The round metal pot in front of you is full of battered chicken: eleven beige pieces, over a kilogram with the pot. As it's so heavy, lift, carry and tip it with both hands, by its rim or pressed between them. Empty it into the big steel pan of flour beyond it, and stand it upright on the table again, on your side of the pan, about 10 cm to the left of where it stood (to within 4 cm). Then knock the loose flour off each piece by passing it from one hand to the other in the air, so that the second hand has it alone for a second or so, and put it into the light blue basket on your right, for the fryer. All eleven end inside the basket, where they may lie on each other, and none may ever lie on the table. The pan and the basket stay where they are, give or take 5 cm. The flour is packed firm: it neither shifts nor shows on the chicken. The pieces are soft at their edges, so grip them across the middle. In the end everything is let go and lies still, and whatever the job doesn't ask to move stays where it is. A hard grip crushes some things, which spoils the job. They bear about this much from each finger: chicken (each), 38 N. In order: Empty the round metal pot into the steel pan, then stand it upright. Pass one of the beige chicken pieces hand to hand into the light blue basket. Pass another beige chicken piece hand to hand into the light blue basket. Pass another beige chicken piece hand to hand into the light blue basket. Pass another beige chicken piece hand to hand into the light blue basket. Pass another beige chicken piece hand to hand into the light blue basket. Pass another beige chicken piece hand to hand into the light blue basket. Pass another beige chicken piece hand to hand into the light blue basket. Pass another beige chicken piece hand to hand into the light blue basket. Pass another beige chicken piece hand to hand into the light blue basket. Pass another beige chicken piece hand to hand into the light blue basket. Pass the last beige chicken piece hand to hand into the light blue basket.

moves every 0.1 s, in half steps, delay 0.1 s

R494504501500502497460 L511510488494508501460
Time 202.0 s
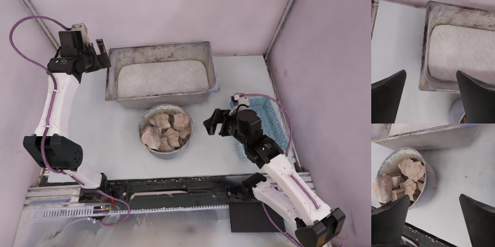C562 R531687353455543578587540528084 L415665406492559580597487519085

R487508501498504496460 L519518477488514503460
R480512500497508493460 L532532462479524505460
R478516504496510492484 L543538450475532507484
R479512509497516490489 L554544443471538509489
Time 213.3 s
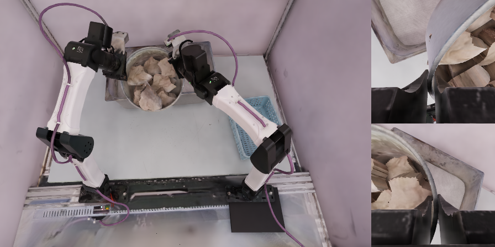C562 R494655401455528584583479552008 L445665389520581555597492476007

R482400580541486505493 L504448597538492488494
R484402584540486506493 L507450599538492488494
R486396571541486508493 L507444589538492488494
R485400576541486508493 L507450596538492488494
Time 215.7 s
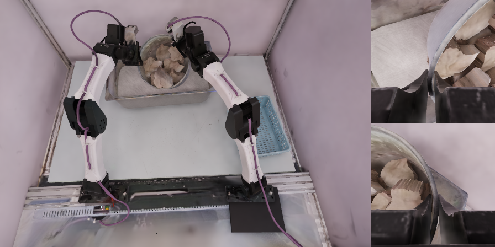C562 R499671441460530587576459550009 L453689430535568565594476475007

R510354507560514482492 L551438591549524466494
R508356503561516480492 L555440591550526465494
R503358500564514480492 L553438587550526465494
R498360496564512480492 L550434585552524466494
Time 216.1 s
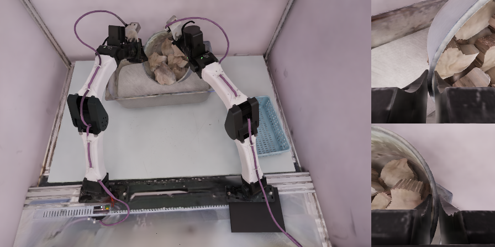C562 R502667443470523592575446538009 L458691439546557568589470464007

R491358489567510479492 L546428583553522464494
R487352483568510477492 L545418577556522464494
R482352480561504484492 L534410562549516469494
R480354476553500489492 L526404543540512475494
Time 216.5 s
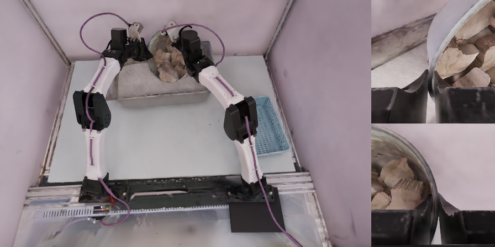C562 R504666446480513597571433523009 L463694449558542570581467452007

R478360476545494496492 L516402529534508480494
R475364472549496493492 L518404537539508476494
R475366470557498489492 L522406548546512474494
R473368466564500487492 L525408555553514471494
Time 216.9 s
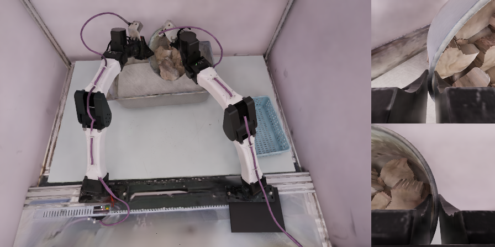C562 R504664446482508598569430518009 L463693451560537571580467450007

R471370462566502484492 L523406556557516469494
R468366455569500486492 L517394552563514471494
R466362455563496491492 L510384541556508474494
R464364457555492495492 L509380529550506479494
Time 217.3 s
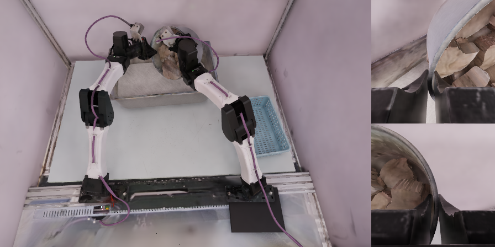C562 R504664445487496599563423506009 L467696456566525571574468441007

R461368455557490497492 L503380527551504480494
R456380451560490496492 L500386527557504479494
R454392447565488495492 L495392528561504480494
R451402445568486495492 L490396527564502480494
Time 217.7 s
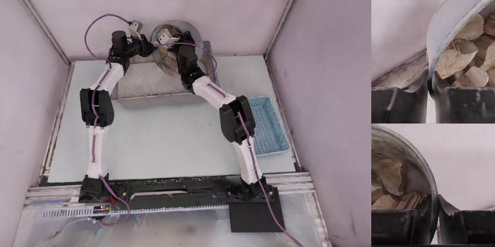C562 R503660444487484598561421495009 L467691459568513572572473437007

R447410444570484496492 L484398523566500481494
R442414443570480496492 L477398518566498481494
R442414441570476496492 L473392513567496482494
R443412442571474494492 L471386509567492482494
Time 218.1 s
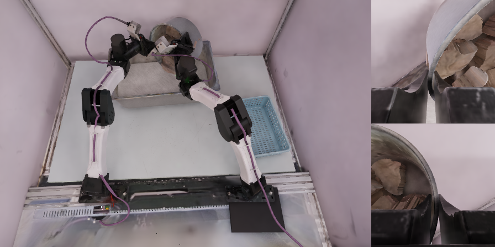C562 R501659441487468594558421480009 L466688462569499572571482432007

R443414442571470494492 L469386505569490483494
R443416442569468493492 L467384501567488482494
R444416440569466493492 L467384498567486482494
R446414441569466490492 L463380493566484481494
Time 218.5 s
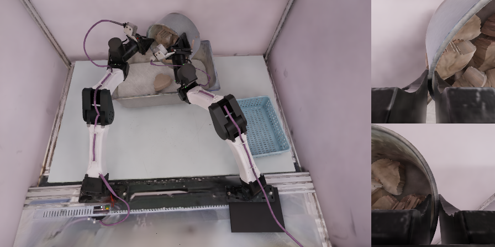C562 R499658439483449585558425467009 L463683464567483572572494431007

R444408440568464487492 L461374489567482479494
R441400438569464483492 L457366484568482477494
R439396434568464480492 L458362477569482476494
R438394428570464479492 L455360470568480475494
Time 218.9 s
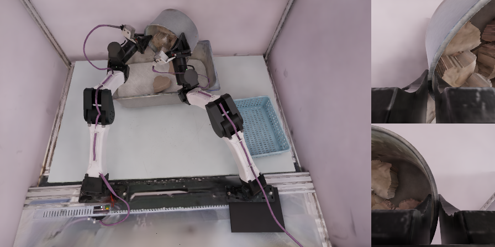C562 R497657438477438575559430460009 L461679465563471572576503435007

R438396426568464477492 L457362464568482475494
R438398421566464476492 L456366458566482474494
R441410425560466474492 L456380458561482473494
R444422427556468474492 L457396457556482474494
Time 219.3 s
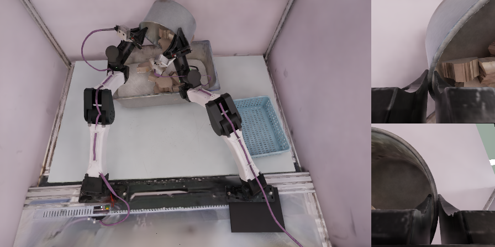C562 R494648434467425557559436451008 L457666463555451567581511442007

R446432431551472473492 L458406460553482474494
R447442437547474472493 L459420461548482475494
R451454445543476472493 L461436465543484474494
R452466451538476471493 L462450468538484475494
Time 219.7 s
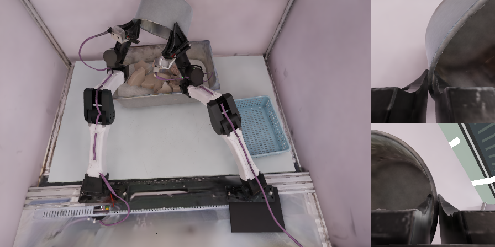C562 R491637427456417535559445442008 L453651457546431556585518451007

R454472454535478471493 L464460471535484476494
R459488468525482476493 L470480483522488479494
R464498479514486481493 L476496495513492485494
R467510491503488485493 L481512506504494488494
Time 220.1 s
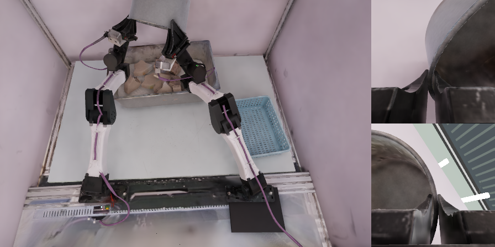C562 R489630420448416516559451435008 L450642451537418544589519459007

R468516499499490487493 L485522514499496492494
R470516503497490488493 L486524517496496492494
R470516503495490489493 L484524518496496492494
R472516505495492489493 L486524519493496493494
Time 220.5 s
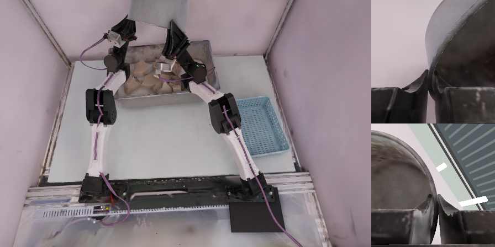C562 R488630419447417514558452435008 L450641450536417542590519460007

R476514505494492491493 L489522519492496494494
R479510502495492494493 L491514516492498497494
R481506499496494495493 L493506510494498498494
R482504497498494496493 L494504508
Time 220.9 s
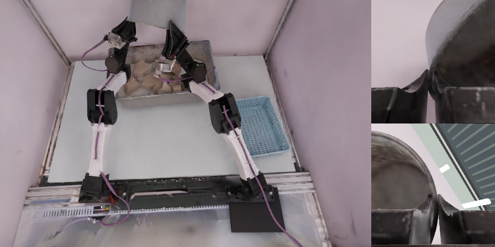C562 R487631421444418515558449436008 L449644451534416543590516460007

R485506497497494498493 L498504506
R487506498 L501504506
R488506496 L504504505
R490506497 L502504504
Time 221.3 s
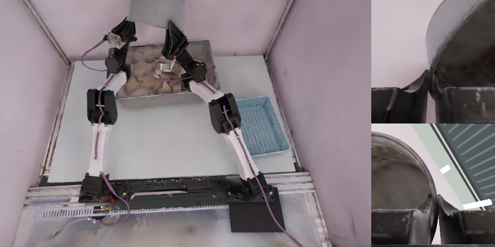C562 R486631421443419515558448437008 L449643451533416543591515461007

R491506496 L501504506
R491506496 L502504504
R491506496 L502504504
R492506494 L503504502
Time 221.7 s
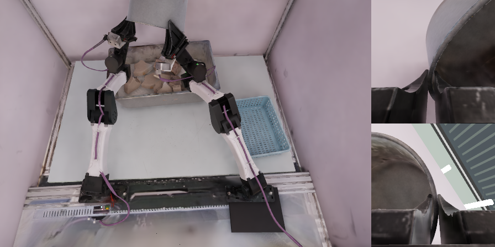C562 R486631421443419515558448438008 L448644452533416544591515461007

R494504495
R492504494
R495502494
R496500492
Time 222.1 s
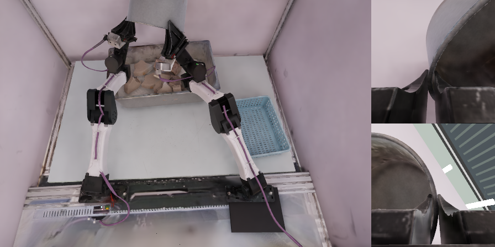C562 R486632422443419516558447439008 L448644452533417545591515461007

R496500492
R497500493 L503496500
R500496493 L504496498
R500496493 L506496499
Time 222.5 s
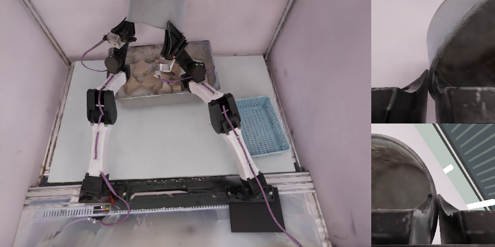C562 R485633421443420516559446439008 L448645452532417545591514461007

R502496494 L507496497
R502494494 L507496497
R506490502498502503493 L508496506495502504494
R509484511489502505493 L512496511486502505494
R516476529476504510493 L516498522473502510494
R524464542462504512493 L522498528461502514494
R530450547453502513493 L525490523454504516494
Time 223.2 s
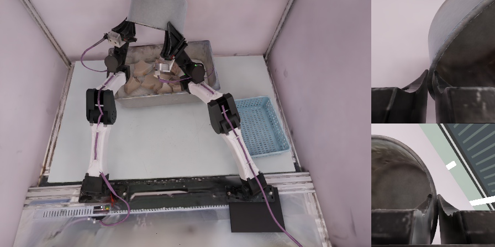C562 R485635424444420521560444443008 L448648455533422553591512461007

R535432547451502514493 L526478512454506516494
R541424542449504515493 L528472495457506516494
R542430538449504515493 L525476489457506516494
R541442532448504514493 L525488479455506514494
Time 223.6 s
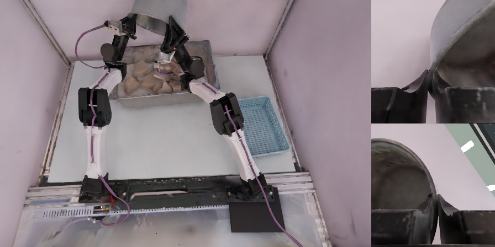C562 R487631431450424542565435461008 L449648459538444574591508459007

R542450528448504514493 L524494473455504512494
R539454518446504513493 L522496459455504512494
R539454508449504513493 L521492446455504512494
R536454491449504513493 L517482428457502511494
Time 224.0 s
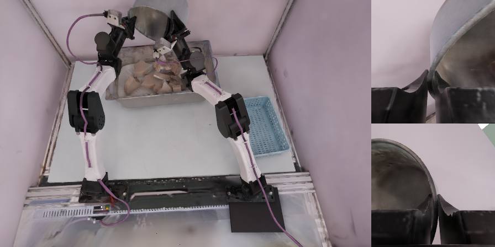C562 R488630433453434558570432478008 L449651457540466585591503459007

R536452477452504512493 L516474413459502510494
R533454465455504512493 L514472402461502509494
R533458457456504510493 L515470397465500507494
R535466466465506507493 L518474417476502505494
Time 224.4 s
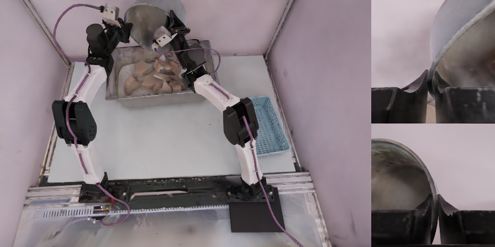C562 R488626429454447571575434498008 L446650445538492592593500462007

R533474465469506505493 L520480418478502504494
R531480463472506505493 L521482419480504503494
R532484469475508504493 L524486429484504501494
R530478458478508504493 L522476422487504501494
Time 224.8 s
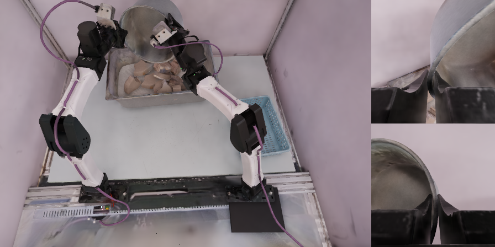C562 R486625423453457577577438513008 L442649433533510594594498467007

R531470451480508503493 L521466416490504500494
R533472455483510503493 L524466426494504501494
R531472453484508501493 L523464423494504501494
R531476451484508501493 L525466422494504501494
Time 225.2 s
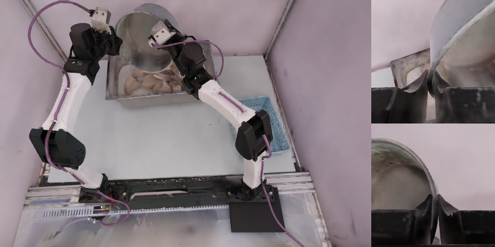C562 R484625415451465580578442523008 L439648420529522593596497471007

R532482462484510501493 L527476435496506499494
R529488457484510501493 L524478429496506499494
R527490455483508500493 L523480428494504501494
R530494462486510499493 L527484438496506499494
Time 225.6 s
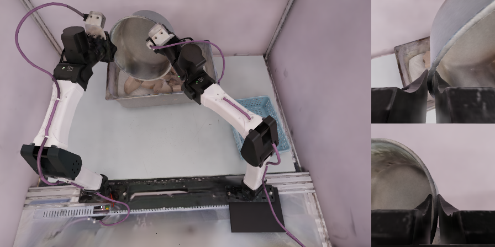C562 R482624406448471580578446531008 L436647408524530592597496475007

R529494459486510499493 L525482434496506499494
R528498458484510498493 L525486434496506499494
R529502467484510498493 L527490445496508499494
R526508464484510498493 L525494442494506498494
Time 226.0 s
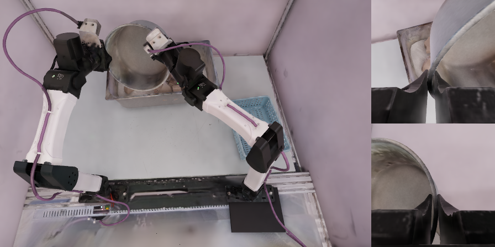C562 R479624398445477580578450539008 L433646395520539590598496480007

R524512463481508499493 L524496439494506498494
R527514470484510498493 L525498449494508498494
R523518468482508497493 L523502445494506498494
R522524466481508499493 L523504445492506497494
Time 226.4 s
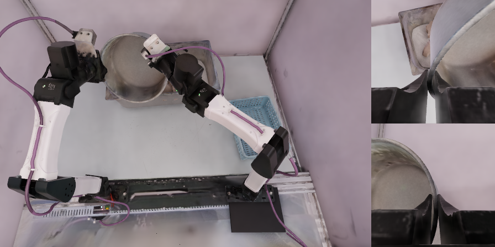C562 R477627389442484580576455546008 L431648383515547587599496485008

R525524476482510497493 L526506454495508496494
R523532475480510498493 L524510453492506497494
R521538474480510498493 L522516452490506497494
R526538482480512498493 L526514464492508497494
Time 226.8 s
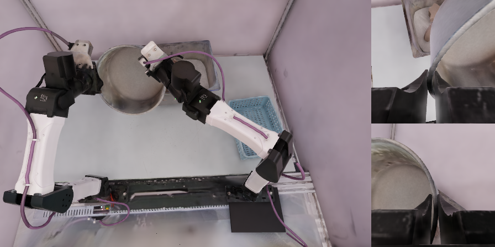C562 R474631382438492578574460554008 L429651371511555582599496490008

R523550482478510496493 L524524463489508495494
R521558485475510497493 L523532465486506495494
R523556492478512496493 L526528474489506495493
R525564496474512496493 L525534479486508492493
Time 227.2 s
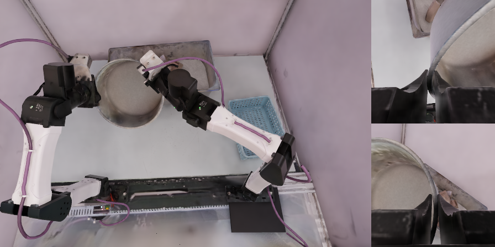C562 R472639375435501576572467561008 L427657359507566575600496494008

R526572499474512496493 L526540484484508491493
R526566504475514497493 L528536495489508492493
R529572508474514496493 L529542501487510491493
R529574514474514496493 L529544508485508489493
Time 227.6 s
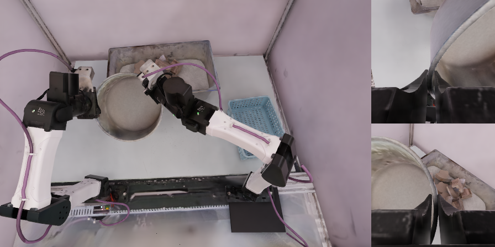C562 R470650370434513574570475567008 L425666351505576564600496497008

R530564519477514498493 L530536517491510489493
R531570522475514497493 L529542521487510488493
R532576528474516496493 L529548528485510487493
R531568532478516496493 L530544534489508487493
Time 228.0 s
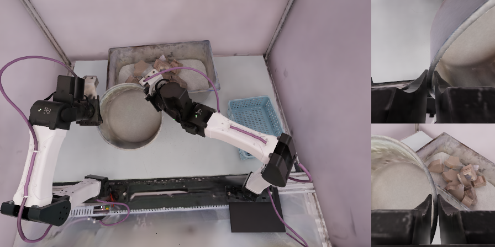C562 R470663367434526571570485570008 L426675346505585552600496497008

R530578537476516495493 L529552538488508486493
R528582540475514497493 L527556541488506486493
R528572543480514498493 L526548546491506486493
R529576545478516496493 L527552549491506486493
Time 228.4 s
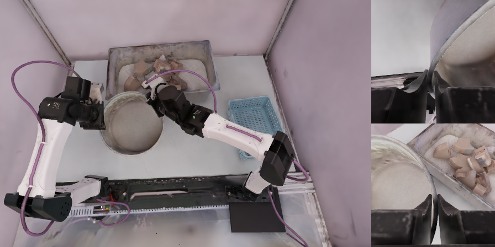C562 R471675366435537566570495571008 L426685344506592538600494498008

R532572545481516496493 L527550551493506485493
R532568545484516496493 L529550553496506485493
R532548545491516496493 L529534555503506485493
R532536548496516495493 L528526560507506483493
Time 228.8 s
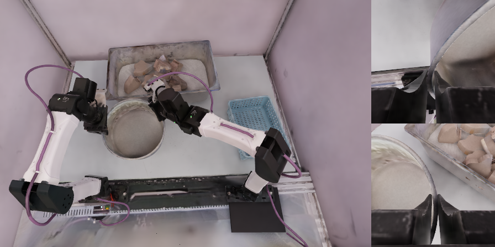C562 R471685366436545562570503571008 L426692342507596527600494498008

R533528551498516496493 L527522561511504485493
R533530551499516494493 L529522563512504484493
R533530551499516494493 L529524563512504484493
R533518551501514496493 L527514561514504483493
